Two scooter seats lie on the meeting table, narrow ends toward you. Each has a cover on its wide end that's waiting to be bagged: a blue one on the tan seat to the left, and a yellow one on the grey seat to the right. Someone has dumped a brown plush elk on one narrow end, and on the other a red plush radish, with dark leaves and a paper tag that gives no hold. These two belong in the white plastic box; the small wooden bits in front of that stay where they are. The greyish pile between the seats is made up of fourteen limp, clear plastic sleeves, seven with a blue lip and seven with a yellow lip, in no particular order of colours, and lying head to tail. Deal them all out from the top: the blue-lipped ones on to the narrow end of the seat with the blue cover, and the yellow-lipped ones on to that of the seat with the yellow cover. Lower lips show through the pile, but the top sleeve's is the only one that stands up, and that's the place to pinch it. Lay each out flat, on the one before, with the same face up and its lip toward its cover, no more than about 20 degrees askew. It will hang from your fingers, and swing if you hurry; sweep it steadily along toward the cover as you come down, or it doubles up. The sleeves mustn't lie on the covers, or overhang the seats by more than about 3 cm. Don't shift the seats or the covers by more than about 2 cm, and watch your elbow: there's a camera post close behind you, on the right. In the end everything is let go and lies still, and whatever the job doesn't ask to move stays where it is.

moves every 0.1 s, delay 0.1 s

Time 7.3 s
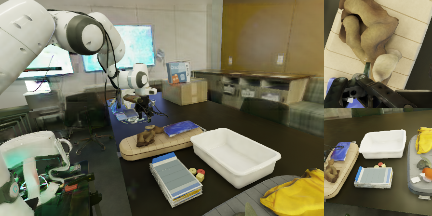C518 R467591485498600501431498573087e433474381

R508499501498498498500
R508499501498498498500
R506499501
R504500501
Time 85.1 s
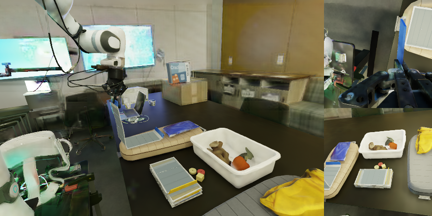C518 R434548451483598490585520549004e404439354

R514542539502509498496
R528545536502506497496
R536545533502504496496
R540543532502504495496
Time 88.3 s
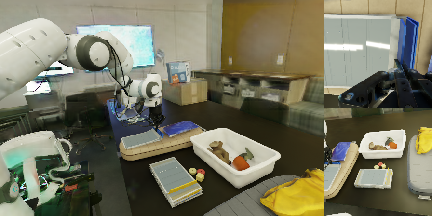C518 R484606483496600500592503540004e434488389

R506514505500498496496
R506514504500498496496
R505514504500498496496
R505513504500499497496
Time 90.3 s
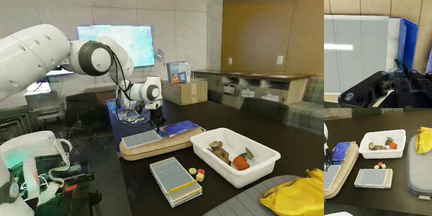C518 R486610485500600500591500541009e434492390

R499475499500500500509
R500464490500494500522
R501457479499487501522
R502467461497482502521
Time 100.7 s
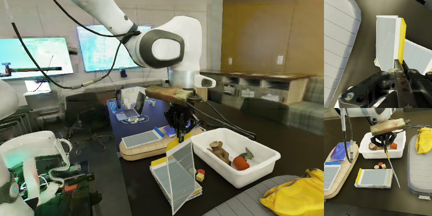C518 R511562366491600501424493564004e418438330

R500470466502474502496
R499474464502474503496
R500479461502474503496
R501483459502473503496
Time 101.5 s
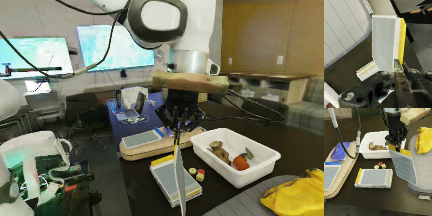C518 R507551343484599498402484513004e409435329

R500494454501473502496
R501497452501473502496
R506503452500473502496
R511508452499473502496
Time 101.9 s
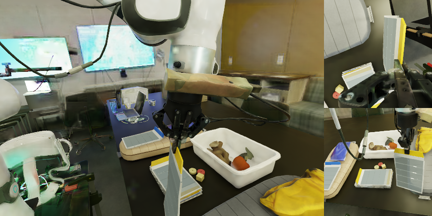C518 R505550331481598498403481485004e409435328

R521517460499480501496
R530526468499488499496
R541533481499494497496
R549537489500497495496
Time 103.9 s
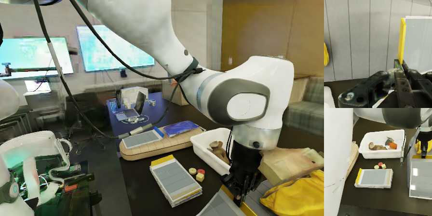C518 R545591331491600500407492464004e451463315

R552545510498502494496
R548542509498502494496
R543538507498502494496
R535530504497502495496
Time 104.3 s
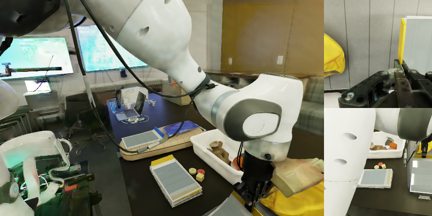C518 R555600334494600502407495463004e458472315

R531527503497502495496
R528525503497502495496
R526524502496502495496
R524524502496502496496
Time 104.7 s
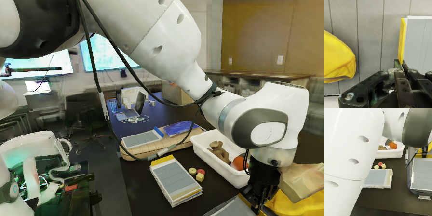C518 R560603336495600503407497464004e461478316

R523524502496502496496
R522523502496502496496
R521523501496502496496
R520523501496502496496
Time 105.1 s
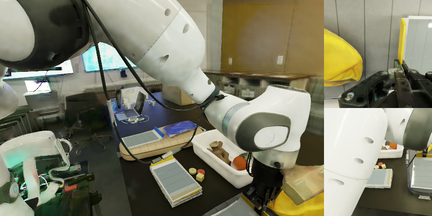C518 R563606337496600503407498464004e463481317

R518521500496502496496
R515519499496502497496
R514517499496501497496
R513516499496501497496
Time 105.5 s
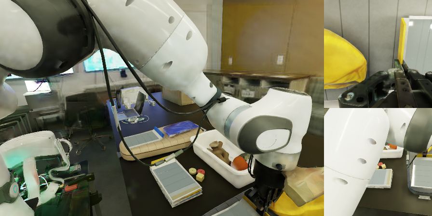C518 R564607337497600503407498464004e464483317

R512516499496501497496
R511516498496501497496
R509515499497501497496
R508511499498501498496
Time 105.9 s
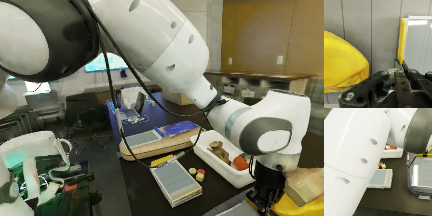C518 R566609337498600501407498464004e464485318

R505506499
R504501498
R502498498
R500497499
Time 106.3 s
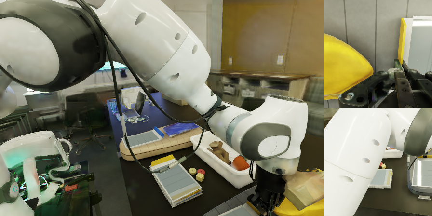C518 R568612337499600500406499465004e466488319

R498498500
R497499500
R497499500
R497499500
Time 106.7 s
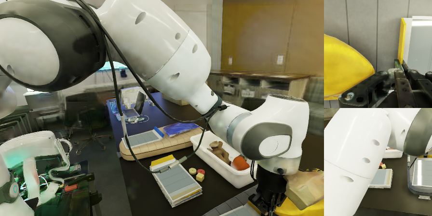C518 R568611337500600499406500465004e466488319

R497499500
R497499500
R497499500
R497498500500500500520
R497498500500500500520
R497486500500500500519
R496475500500500500509
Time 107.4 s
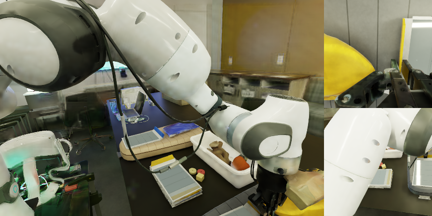C518 R568611337500600499406500465018e465487319

R491463506500505501522
R484455513501511501522
R472464524501514502522
R462476532502516503516
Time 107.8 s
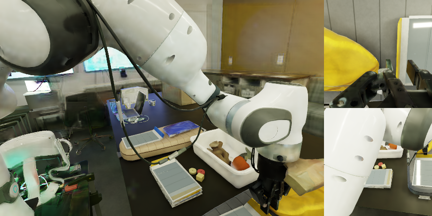C518 R569602338503600498404502471034e463482320

R456489538502516504506
R456498540502516503500
R458502540502517502500
R460503538502517501500
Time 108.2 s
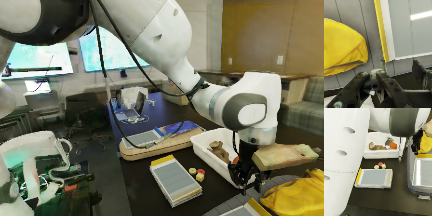C518 R559599349501600498401501486045e459473323

R461502536502517501500
R462500534502517501500
R463499534501517501500
R463499534501517501500
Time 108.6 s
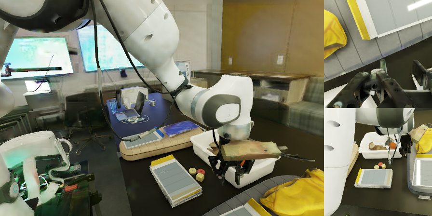C518 R549601361500600499400500503045e456469328

R464499535501517501500
R464500535501517501500
R465500535501517501500
R465500535501517500500
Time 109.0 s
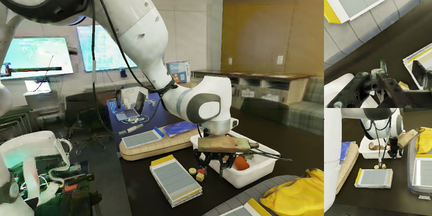C518 R540602372500600499402500519045e453465334

R465500535501517500500
R465500534501517500500
R465500534501518501500
R466499534501518501500
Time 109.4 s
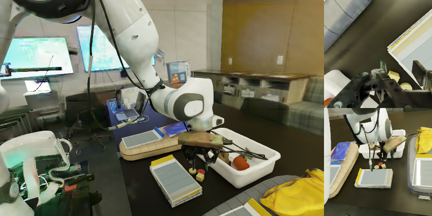C518 R530603383500600499406501535045e450462340

R467499534501517501500
R467500535501517501500
R467500535501517501500
R467501535501517501500
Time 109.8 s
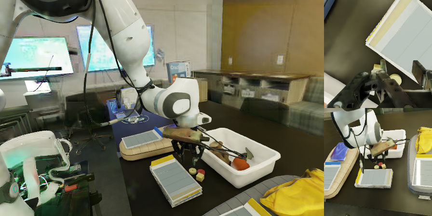C518 R520604394500600499414501550045e447461346

R468501535501517500500
R468501535501517500500
R468501535501517501500
R468501535501517501500
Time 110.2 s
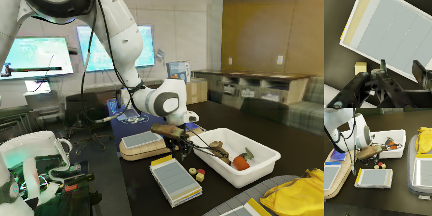C518 R511605405500600499423501564045e444460352

R468502535501517501500
R468503534500517501500
R469508533500517501500
R471513533500517501500
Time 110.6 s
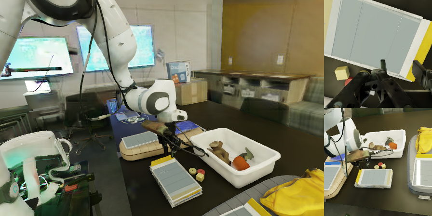C518 R501607416500600499435501576045e440460358

R480512523501513501500
R486520518501512501500
R491526513501511501500
R493529511500511502500
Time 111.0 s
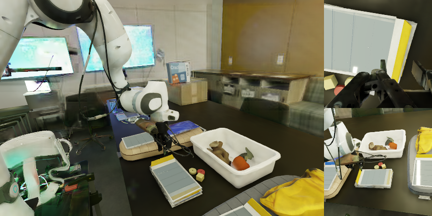C518 R494609423501600499445501584045e438461363

R495524510500508502500
R499522509500505502500
R503520509501504501500
R504520509501503501500
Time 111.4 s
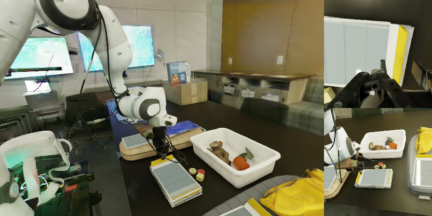C518 R492615423500600499451501587045e439464366

R504519509501503501500
R504519509
R504518509
R504517509
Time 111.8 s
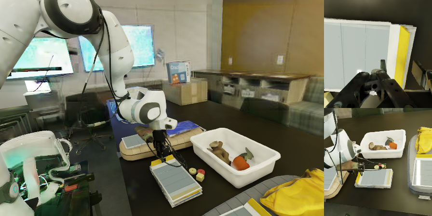C518 R492618423501600500453501588045e440466368

R504517509500502501500
R503514509
R503511509
R503509509
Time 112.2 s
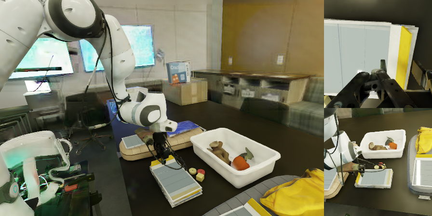C518 R492621423501600500454501589045e441468369

R504507508
R504507508
R503507506
R501505504
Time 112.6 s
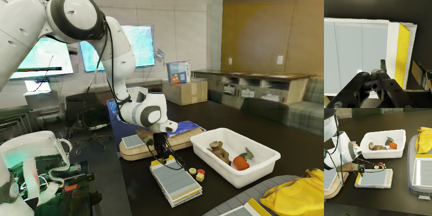C518 R492622425501600500455500589045e441469370

R500503501
hold
R500499498
R499498498
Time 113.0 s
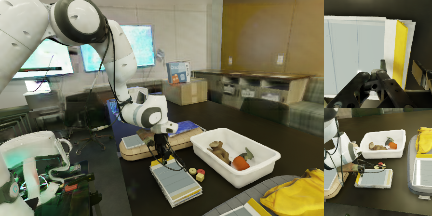C518 R493624426500600500456500590045e441471371

R499498498
R498498498
R499498499
R499498499
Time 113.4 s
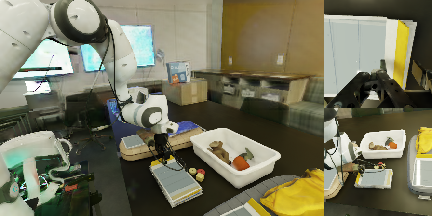C518 R493624426500600500455500589045e442471371

R499498499
R499498499
R499498499
R499498499500500500460
R499499499500500500460
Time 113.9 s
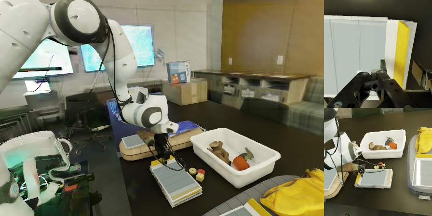C518 R493624426500600500455500589044e442471371

R499499499500500500460
R499500499500500500467
R499500499500500500477
R499499499500500500487
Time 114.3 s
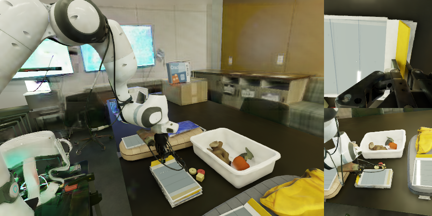C518 R493624426500600500455500589008e441471371

R499492500
R499486500
R499470500
R498456499
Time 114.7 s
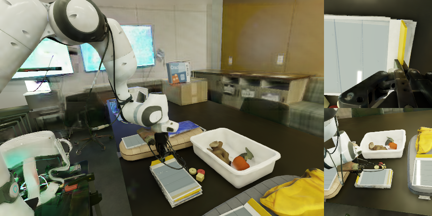C518 R493622426500600499455501589004e441469370

R496441499
R494430498
R493424497
R492423495
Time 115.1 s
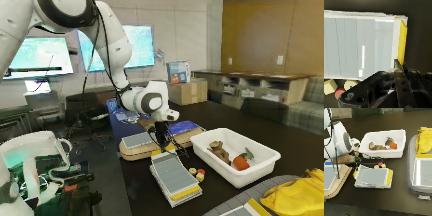C518 R495606427500600499455501589004e435461366

R493427494
R493432494
R494455494
R495476495
